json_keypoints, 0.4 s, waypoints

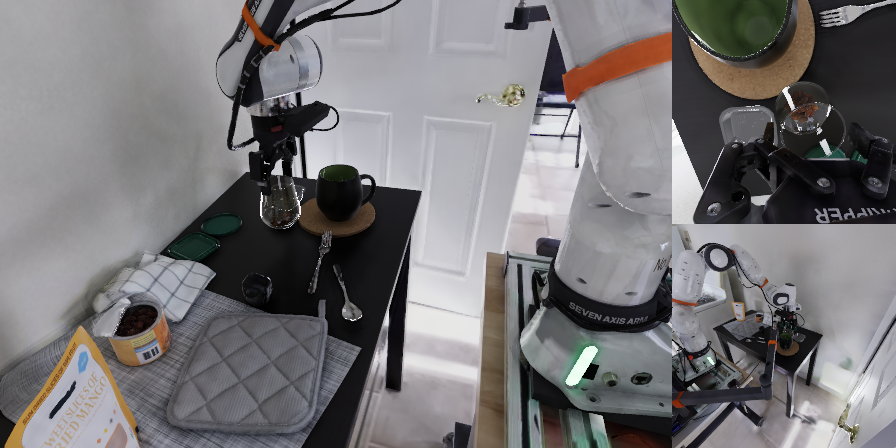R 574 -253 99, 0 0 -100, 10 100 0, 84. Camera 168 501 541, 29 -79 -54, -95 -32 -4
{"arm": {"points": [573.7, -254.0, 218.5, 569.1, -305.0, 98.3, 579.2, -201.9, 98.8]}}

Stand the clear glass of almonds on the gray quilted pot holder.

{"arm": {"points": [573.7, -253.9, 218.6, 571.2, -283.4, 98.4, 577.1, -223.6, 98.7]}}
